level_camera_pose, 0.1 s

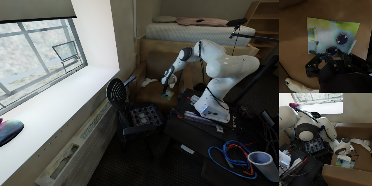R 351 895 1071, 0 100 1, -49 1 -87, 45. Camera 618, 0 65 76, 100 0 0
R588724518500600501451501413045

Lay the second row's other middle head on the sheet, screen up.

R587725519500600500453500412026
